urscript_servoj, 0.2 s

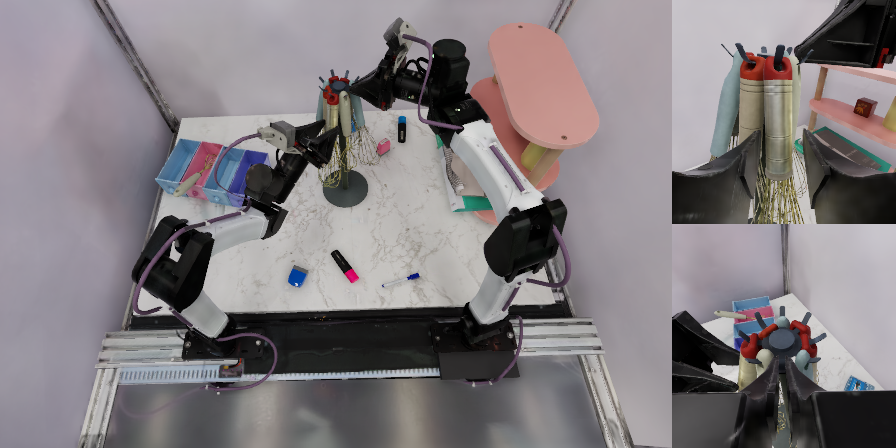R joints 18 101 102 -4 -45 -1, 443 -35 412, 45 89 -2, 89 -45 -3, 6. L joints -32 93 49 70 6 -11, 400 31 340, 71 -56 42, -66 -74 13, 39. Camera -182 3 956, 48 2 -88, -2 -100 -3
servoj([0.3058, 1.7574, 1.7768, -0.0732, -0.7794, -0.0178]) # right
rq_move(237) # right
servoj([-0.5546, 1.6172, 0.8481, 1.2197, 0.1091, -0.1874]) # left
rq_move(139) # left

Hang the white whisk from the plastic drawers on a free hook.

rq_move(248) # right
servoj([-0.5239, 1.4633, 0.7221, 1.1453, 0.1288, -0.2003]) # left
rq_move(92) # left
